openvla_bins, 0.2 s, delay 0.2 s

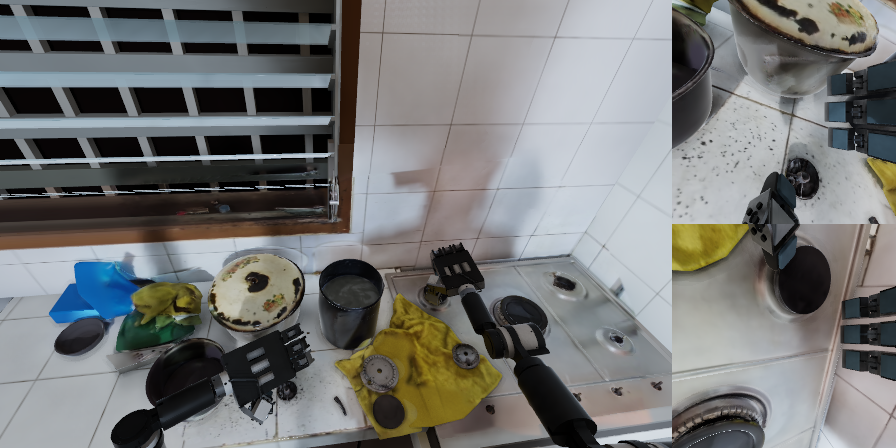R 329 207 1004, 20 76 62, -56 61 -57, 87, tips -111 -51 140, -140 -149 138, -115 -169 136, -89 -188 129. L -144 366 760, -31 50 81, 37 -72 59, 67, tips -110 58 136, -127 135 137, -100 152 137, -75 171 129. Base. Camera 823, 1 -79 -61

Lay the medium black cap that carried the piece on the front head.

128 121 123 129 128 128 191 128 128 128 128 128 128 128 128 128 128 128 128 128 128 128 128 128 128 147 128 128 128 128 128 128 128 128 128 128 128 128 128 128 128
